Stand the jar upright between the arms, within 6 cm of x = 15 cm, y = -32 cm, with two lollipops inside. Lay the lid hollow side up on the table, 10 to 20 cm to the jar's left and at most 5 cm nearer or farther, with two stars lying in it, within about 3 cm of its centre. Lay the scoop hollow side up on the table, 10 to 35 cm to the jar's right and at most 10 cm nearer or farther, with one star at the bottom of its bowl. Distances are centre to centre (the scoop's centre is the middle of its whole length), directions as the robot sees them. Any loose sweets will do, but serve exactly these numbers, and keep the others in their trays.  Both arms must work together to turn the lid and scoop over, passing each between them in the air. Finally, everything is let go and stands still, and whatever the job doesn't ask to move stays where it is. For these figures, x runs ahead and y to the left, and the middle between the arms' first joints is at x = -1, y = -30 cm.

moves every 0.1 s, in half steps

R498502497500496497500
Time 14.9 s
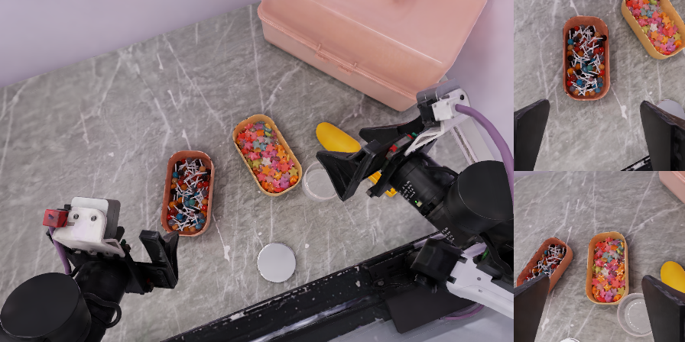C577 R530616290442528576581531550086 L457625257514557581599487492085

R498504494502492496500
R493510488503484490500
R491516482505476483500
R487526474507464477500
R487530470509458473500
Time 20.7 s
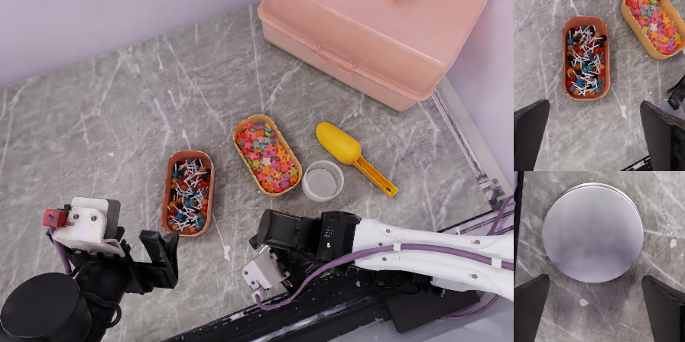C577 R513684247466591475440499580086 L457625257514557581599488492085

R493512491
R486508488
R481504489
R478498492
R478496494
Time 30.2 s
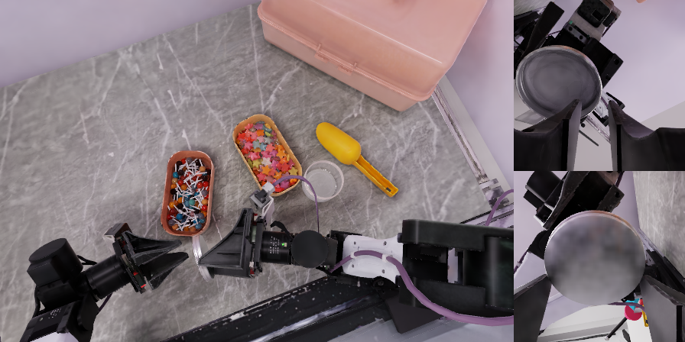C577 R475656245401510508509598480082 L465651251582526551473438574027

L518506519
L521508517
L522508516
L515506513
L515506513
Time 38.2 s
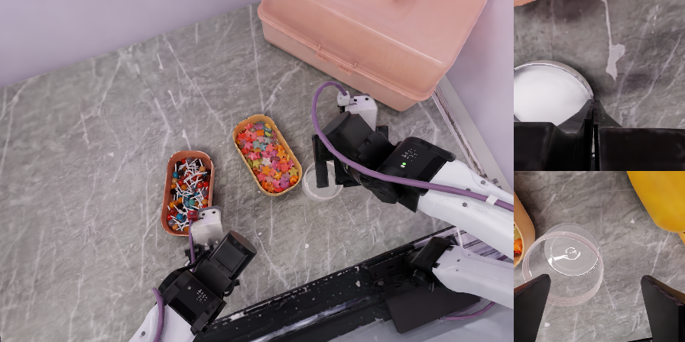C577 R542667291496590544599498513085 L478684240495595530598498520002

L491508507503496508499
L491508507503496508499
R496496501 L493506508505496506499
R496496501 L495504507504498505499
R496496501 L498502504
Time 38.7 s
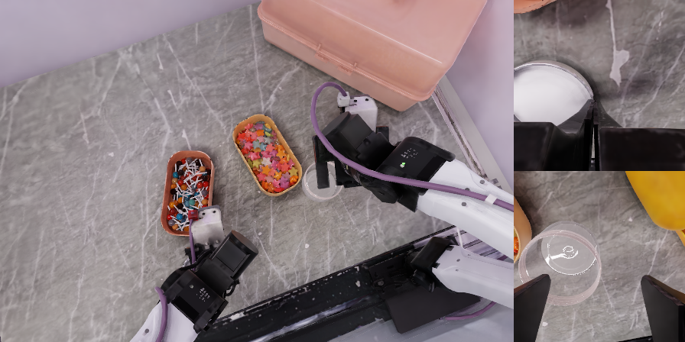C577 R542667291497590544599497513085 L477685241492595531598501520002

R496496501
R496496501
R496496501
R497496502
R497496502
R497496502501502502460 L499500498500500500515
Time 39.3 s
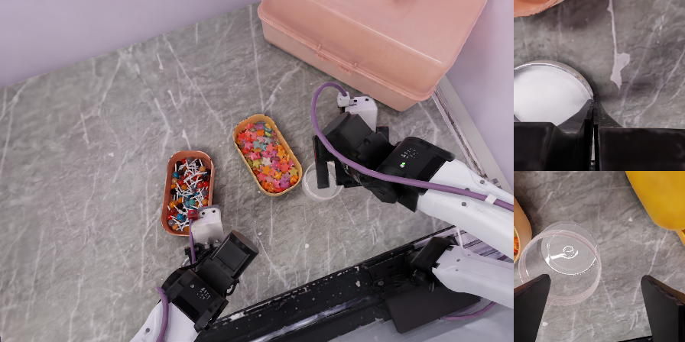C577 R542667291497590544599497513079 L477685241492594532598502521002

R496496501501500502460 L499500498500500500515
R497496502501500502460 L499500498500500500513
R497496502501502502481
R497498502501502502486
R498498501501500502495
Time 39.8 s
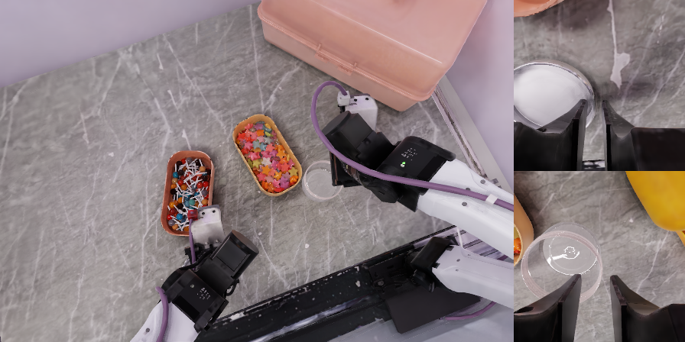C577 R542667291496590544599498513028 L477685241492594532598502521016

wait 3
L501494502503500498500
L502486503503500495500
L501468507509500493500
L499450511514502489500
L483430514514506489500
L466420511511510491500
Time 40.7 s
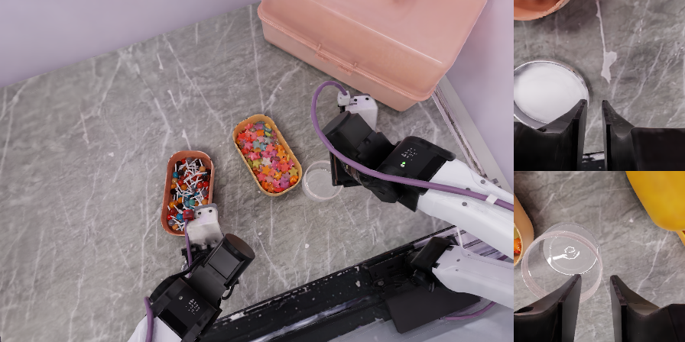C577 R542667291496590544599498512028 L477678243497592539598494520016

L462442507503508498500
L452444504497512502500
L450442501492516503500
L446440499492518503500
R502508499496500498500 L442430500494520502500
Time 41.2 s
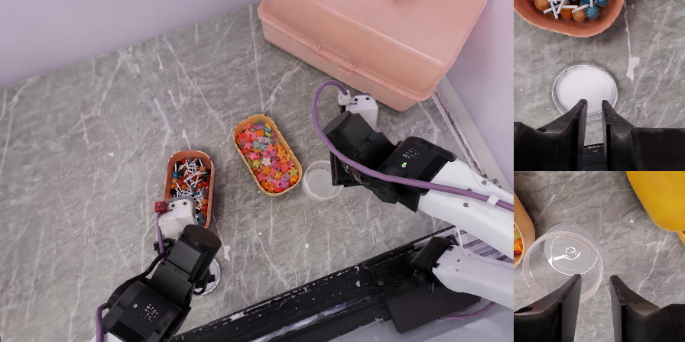C577 R542666292496589545599498512028 L467668246496591541598496518016

R502514499495500497500 L444432496492522503500
R502518499493500495500 L445438495491522505500
R502518499493500495500 L461456492491518502500
R505526496490500490500 L469464489491518502500
R505532496489500489500 L474466490493518501500
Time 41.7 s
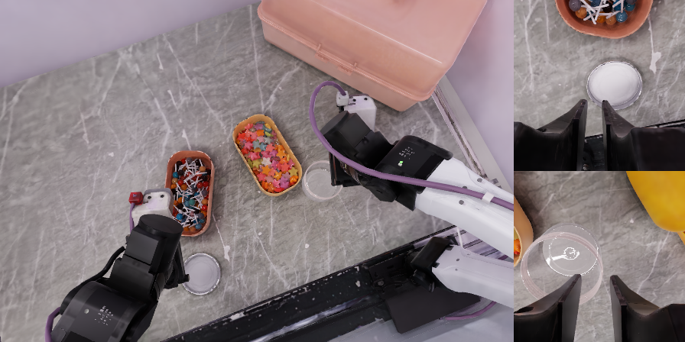C577 R542668292497590543599497513028 L458660246496592538599500512016

R506534495487500487500 L475464494496514498500
R506530495489500489500 L479464499498512497500
R505524496491500492500 L483468498498512497500
R505520496492500493500 L488472497499512496500
R505522496491500492500 L489474499499510496500
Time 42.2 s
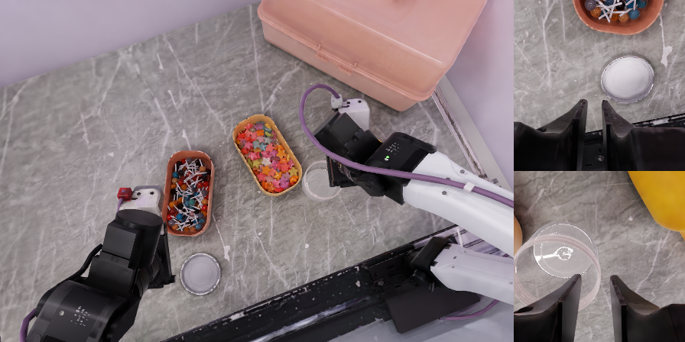C577 R542672291501592540599493513028 L454656246496593536600501508016

R506524495490500490500 L489474499499508496500
R506526495490500490500 L490470500499508496500
R506524495491500492500 L491472502501508494500
R505516496492500493500 L496478501501508494500
R503514498493500495500 L499484498501506494500
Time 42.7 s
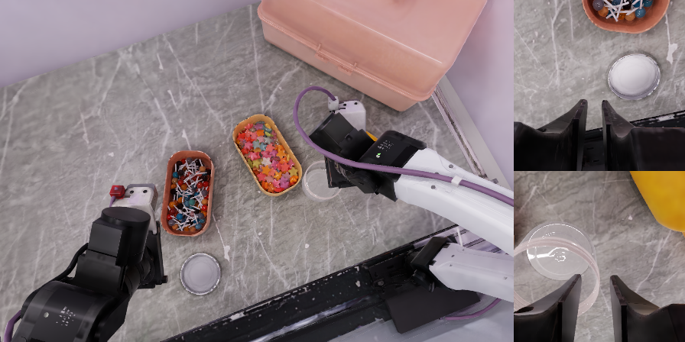C577 R543674291504593537599490513028 L452654246496593536600502506016

R503512498493500495500 L502484499501506494500
R503510498495500497500 L503484500501504494500
R503508498495500497500 L503484500501504494500
R503508498 L504484502502504493500
R503508498 L504488502503504495500
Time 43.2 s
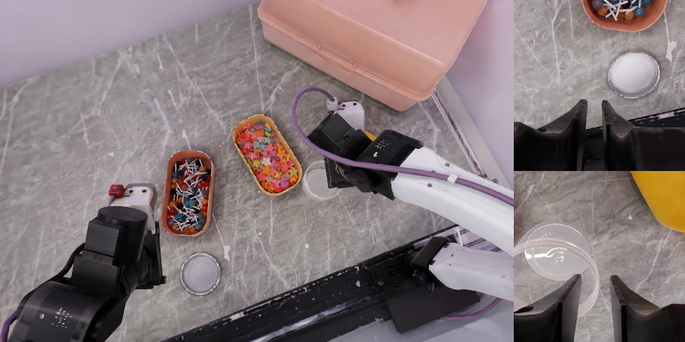C577 R543675290505593536599489513028 L452653246497593536600501505016

R502504499 L502492499
L502496499
hold
hold
hold
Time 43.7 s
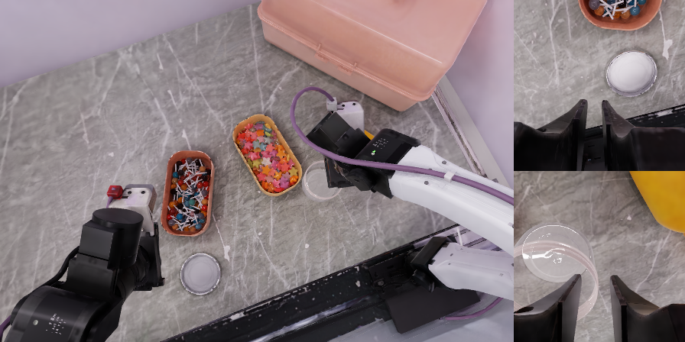C577 R543676291506593535599489513028 L452652246499593537600500503016

hold
hold
R502500496
hold
hold
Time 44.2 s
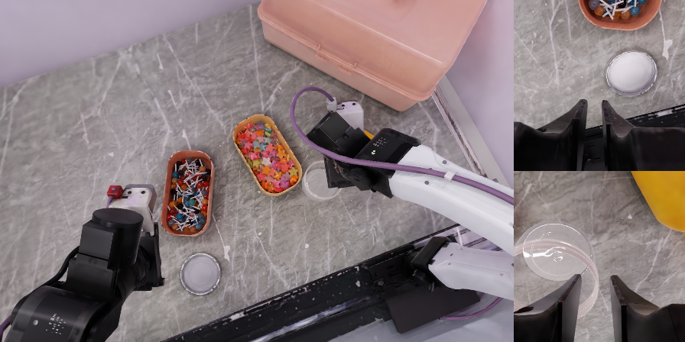C577 R543675290506594535598489513028 L452652246499593537600500503016

hold
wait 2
R500500500502500499492
R500500500502500499492
R500500500502500499484
R500500500502500499486
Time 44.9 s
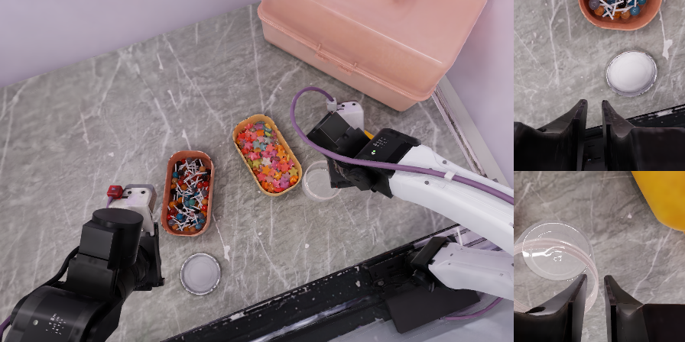C577 R543675290506594534598489513014 L452652246499593537600500503016

R500500500500500500488
R501500502500500500492
R501500502500500500495
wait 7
R503496498503500500497
R505490496505500503497
R505482483508500507497
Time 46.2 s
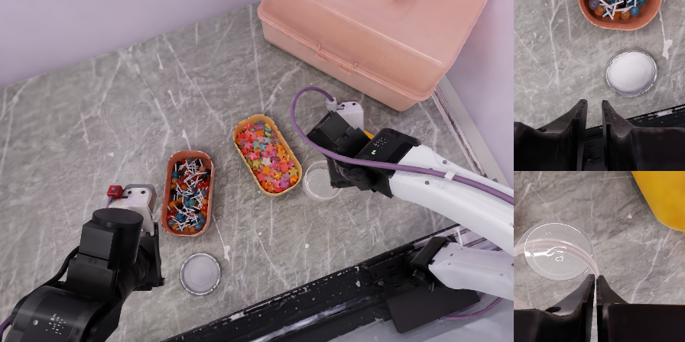C577 R543675290506594535599489513004 L452652246499593537600500503016

R505474471509500508497
R499472447509500508497
R493476427508502507497
R482488412504504502497
R480498409502508499497
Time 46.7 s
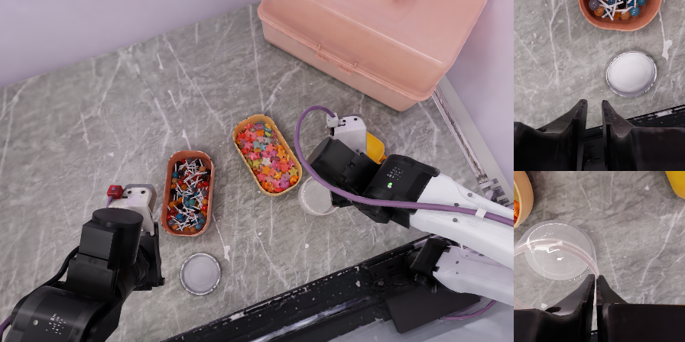C577 R539669280498592539598494518004 L452652246499593537600500503016

R487504429500512497497
R479504440502514499497
R467502445502516499497
R468500459502514499497
R449498461501512502497
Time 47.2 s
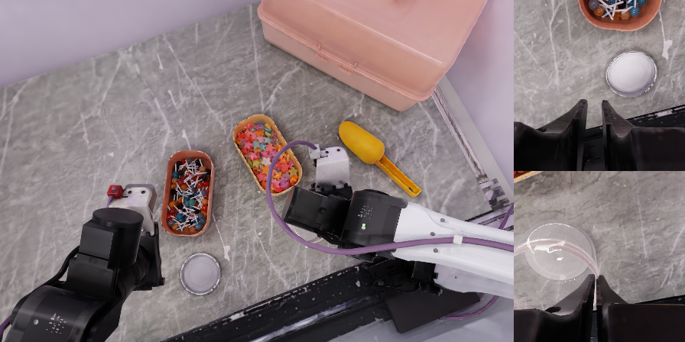C577 R532670267499593537598493519004 L452652246499593537600500503016

R440498468501514502497
R445498475501512502497
R438500470501510502497
R445500472501510502497
R445500472501508504497
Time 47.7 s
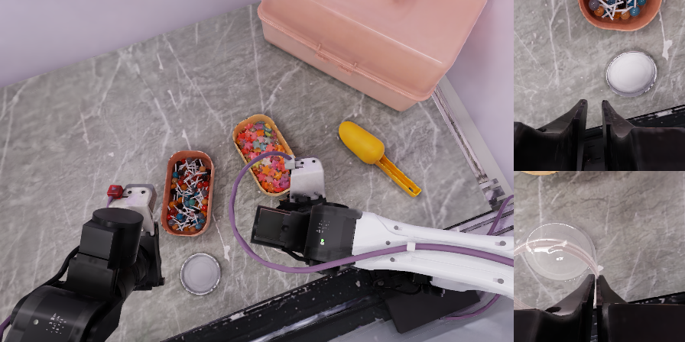C577 R520670262500593536599494516004 L452652246499593537600500503016

R463500478501506502497
R474504483500508500497
R476506483500508497497
R475508481500506497497
R481510482
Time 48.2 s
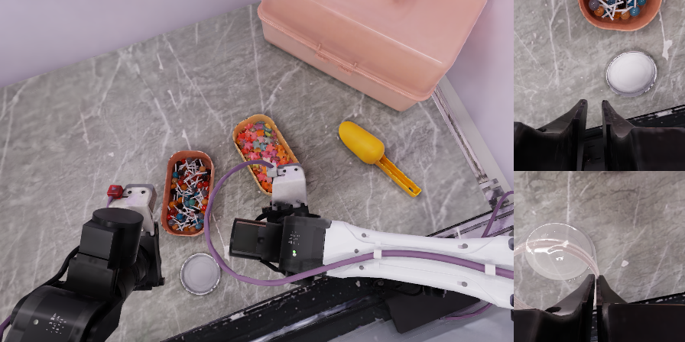C577 R514672259500593536599494515004 L452652246499593537600500503016

R490504487
R494506489499504496497
R495510491501504494497
R496516488499504493497
R501512489499502493497
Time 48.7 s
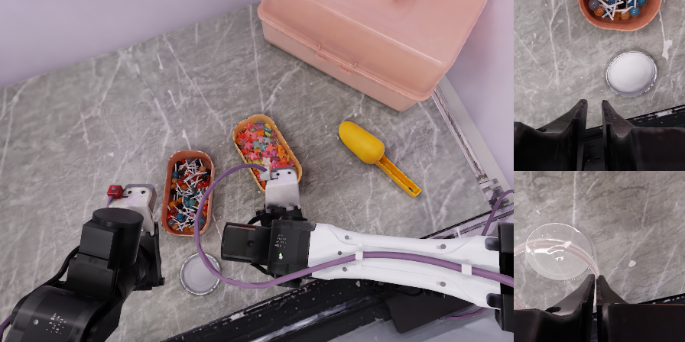C577 R512674258503593536599492514004 L452652246499593537600500503016

R503508490501502494497
R504506492501502494497
R504506492
R504504492
R505502493
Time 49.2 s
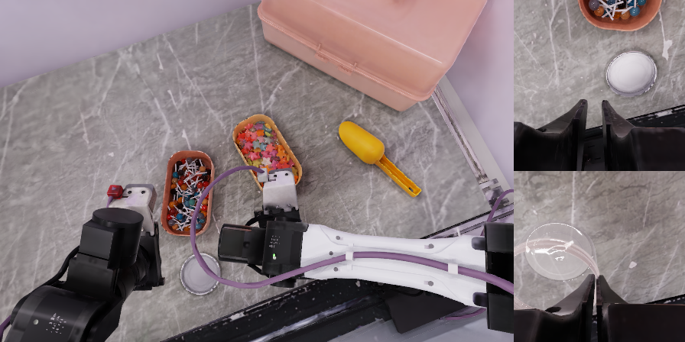C577 R512675258505593535598490514004 L452652246499593537600500503016

R505500493
R505500493
R505500493
R503500495
R503500498
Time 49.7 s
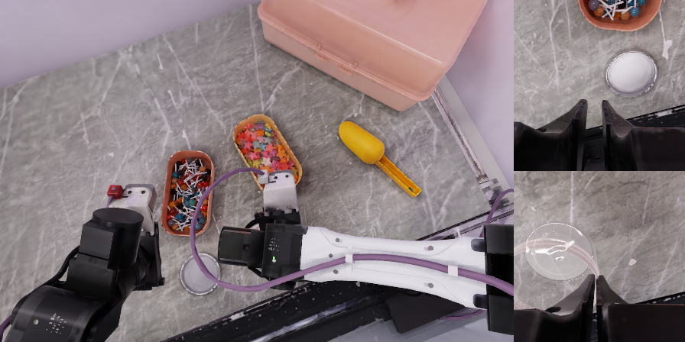C577 R512675257505593535598489514004 L452652246499593537600500503016

hold
hold
hold
R501500502500500500521
R501500502500500500521
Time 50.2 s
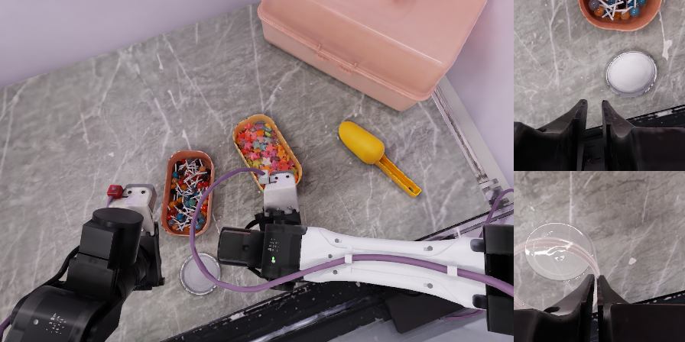C577 R512675257506593535599489513014 L452652246499593537600500503016

R501500502500500500518
hold
hold
hold
hold
R498492501500500503521
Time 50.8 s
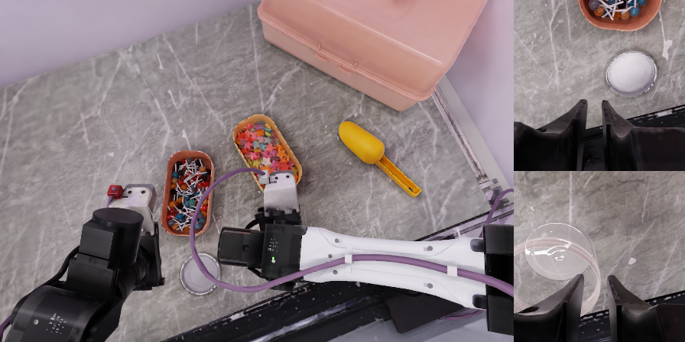C577 R512675257506593535599489513026 L452652246499593537600500503016

R498484501501500507521
R507468509499496511515
R516454518497494515500
R539448533494486515500
R562454543490480513500
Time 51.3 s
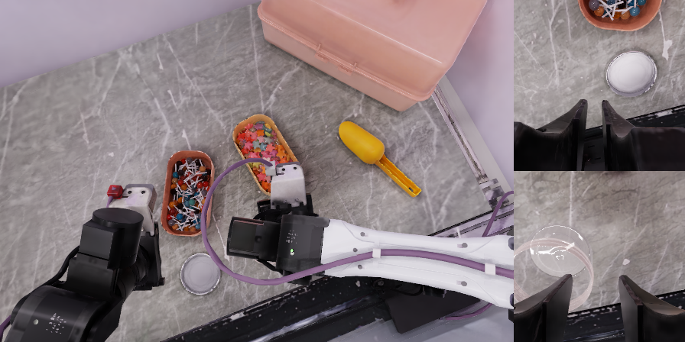C577 R515669261500593536599495514044 L452652246499593537600500503016

R560474534488478507500
R560490532487472505500
R559500530487468503500
R567506537485466504500
R544502527489470506500
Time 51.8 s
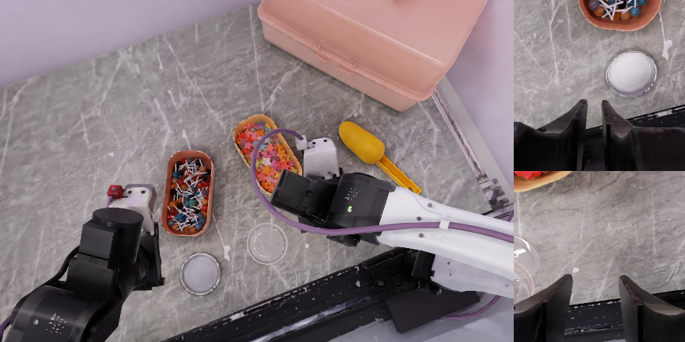C577 R530667270499596529597494523044 L452652246499593537600500503016

R539500528493466511500
R541504529496464511500
R554506539497462512500
R539502533499470511500
R534500534503464513500
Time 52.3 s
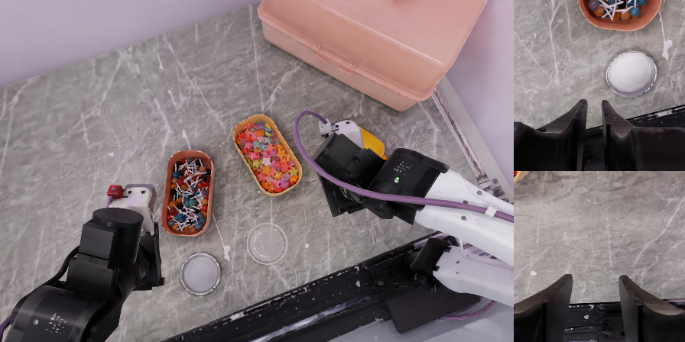C577 R542667277495596526594496535044 L452652246499593537600500503016

R535502539505462513500
R551504546507460515500
R535500539508468514500
R529498541513462513500
R532500544517458512500
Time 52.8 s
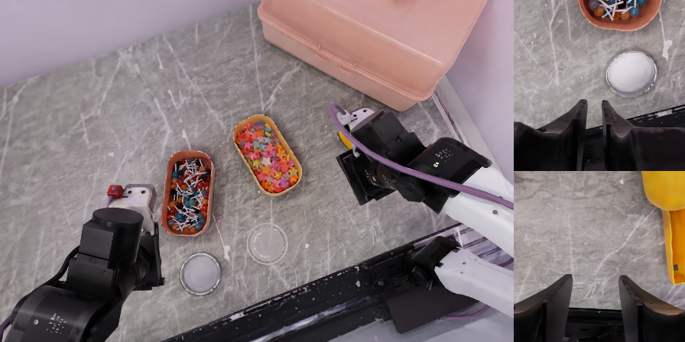C577 R553668284489596527588496547044 L452652246499593537600500503016

R547502554520458512500
R533498545517466512500
R527504547521464511500
R524514550521462511500
R533520553521466511500
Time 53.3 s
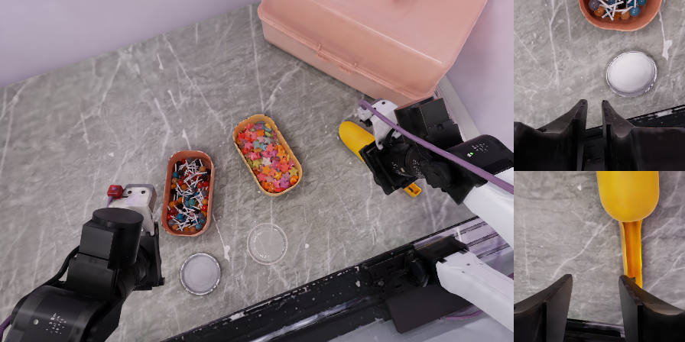C577 R565670290485594531582494557044 L452652246499593537600500503016

R520512545521472511500
R503512543521472511500
R497516538519474511500
R498520537517480512500
R503520536516484510500
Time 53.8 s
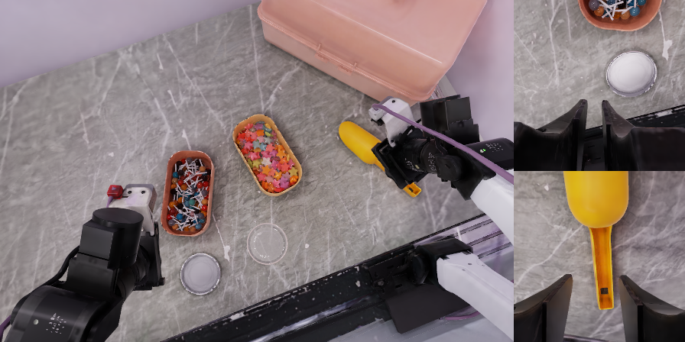C577 R571673295482592534577491564044 L452652246499593537600500503016

R497518532514484512500
R492512529513486510500
R488510527511488511500
R486512524511490511500
R489516521509492511500
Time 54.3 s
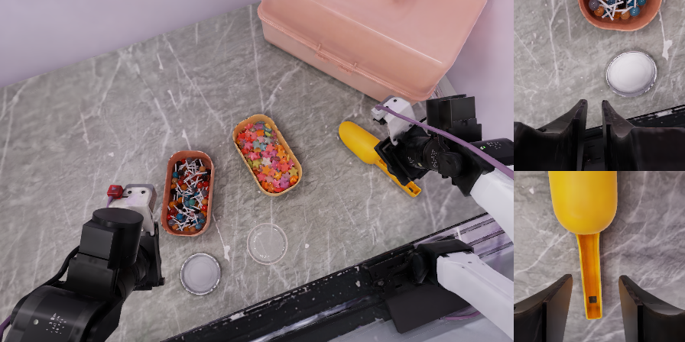C577 R573676297481591536575490566044 L452652246499593537600500503016

R490518520509492511500
R490514520509492511500
R486510518509492511500
R484504518509492511500
R482502516509492511500
